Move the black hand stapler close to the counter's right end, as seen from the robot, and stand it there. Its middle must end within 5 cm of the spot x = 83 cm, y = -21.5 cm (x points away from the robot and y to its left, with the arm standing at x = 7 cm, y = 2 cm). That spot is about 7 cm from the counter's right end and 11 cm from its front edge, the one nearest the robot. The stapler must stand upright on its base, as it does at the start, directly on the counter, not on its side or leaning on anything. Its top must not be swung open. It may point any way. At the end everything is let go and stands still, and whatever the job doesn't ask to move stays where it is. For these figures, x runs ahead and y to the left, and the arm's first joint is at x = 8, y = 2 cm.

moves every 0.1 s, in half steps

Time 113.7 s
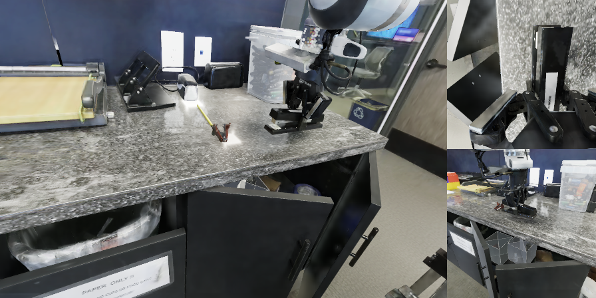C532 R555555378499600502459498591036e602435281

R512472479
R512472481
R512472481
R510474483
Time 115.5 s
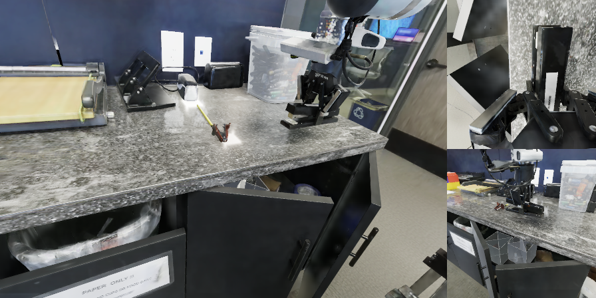C532 R567551381502600500458500591036e606432281

R622506607
R626510611
R624512613
R616518610
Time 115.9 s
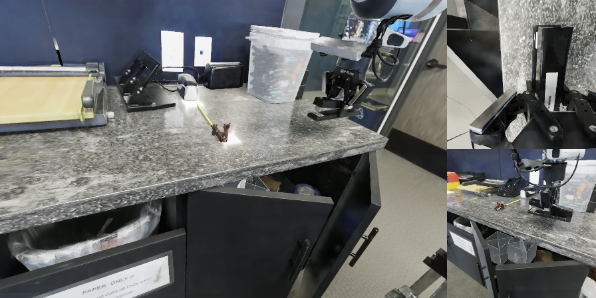C532 R588550395502600501458500591036e613436287

R608522607
R587538593
R568550581
R540562562
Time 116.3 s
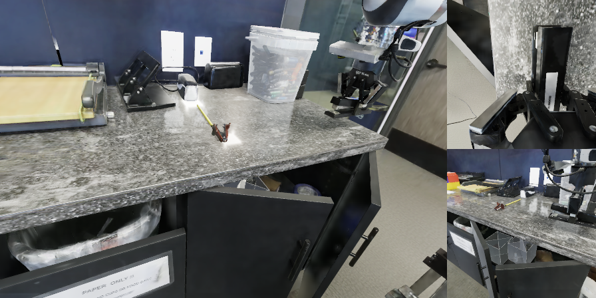C532 R604552406502600500458500591036e619446293

R521568548
R507562535
R499556526
R496544520
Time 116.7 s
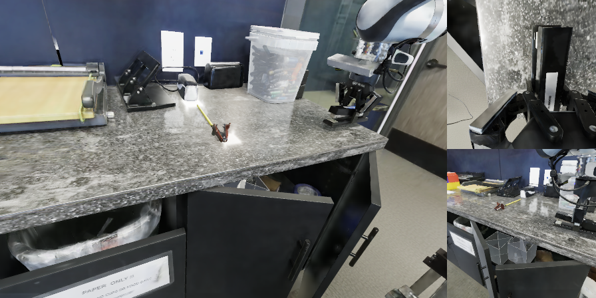C532 R606560409502600500457501591036e620454296

R498536516
R499528514
R501526512
R501522512
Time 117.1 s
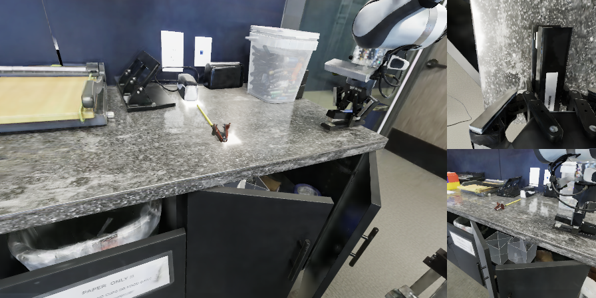C532 R606563410502600500457501590036e620457297

R501522510
R501518510
R501516510
R501514510
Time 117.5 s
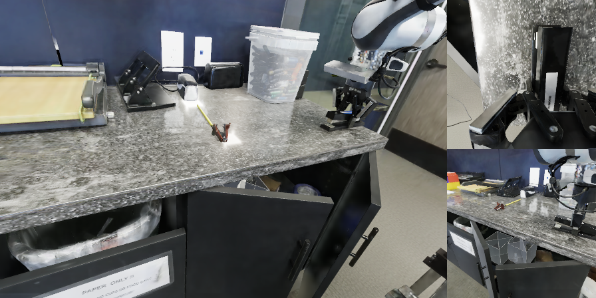C532 R606564410502600500457501590036e620458297

R501514510
R503512510
R501510506
R500506504
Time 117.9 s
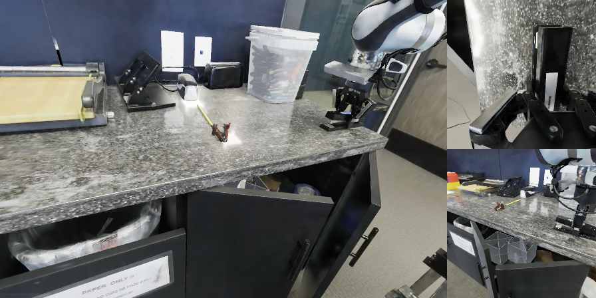C532 R606565411501600500458500591036e621460298

R498506502
R498506500
R498506500
R498506500
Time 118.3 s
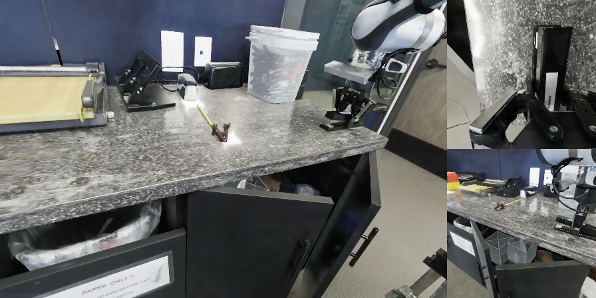C532 R606565411500600499458501591036e621461298

R498506500
R498506500
R498506500
R498506500500500500540
R498504500500500500540
R498504500500500500540
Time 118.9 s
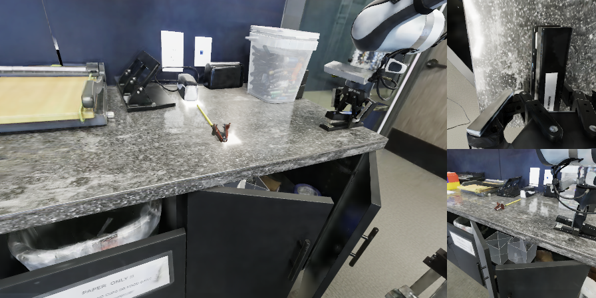C532 R606565411500600499458500591048e621461298

R500502500500500500540
R500476498500500500532
R502448498502500500524
R503410494500500500516
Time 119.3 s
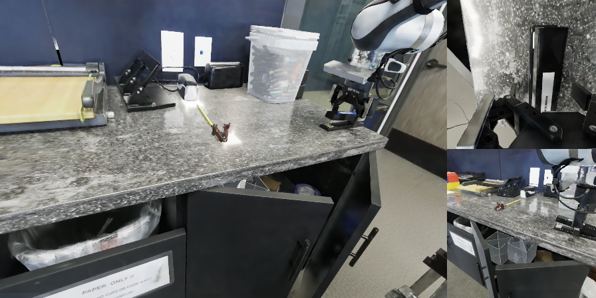C532 R606564413499600501458499591080e621460298

R503378486500500500508
R505368472
R508372457494500497500
R512398443492500497500
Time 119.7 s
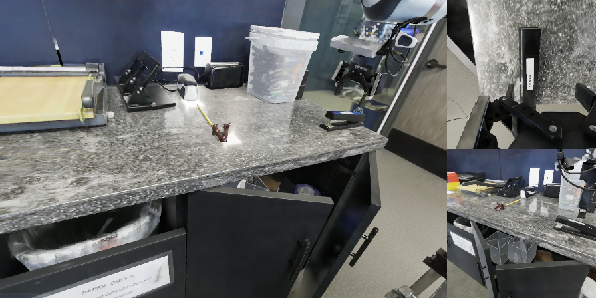C532 R605547415498600504458496591084e622453296

R512424437490500495500
R512454439490500495500
R511476447490500495500
R513488453492500495500
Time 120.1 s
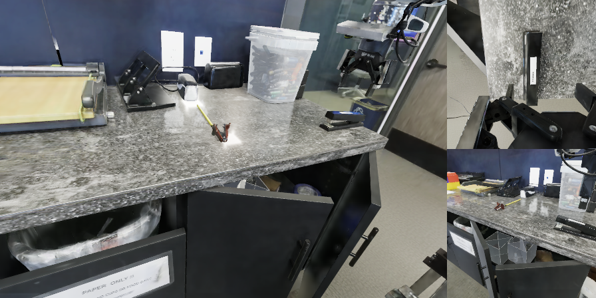C532 R605541412498600503458497591084e622446294

R512492459492500495500
R512490463494500495500
R512488465494500495500
R511488467494500495500
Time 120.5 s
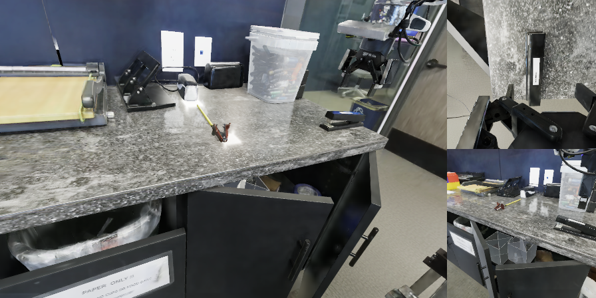C532 R605539411498600502458497591084e622444293

R511496471494500495500
R511506473494500495500
R508516481
R505518488
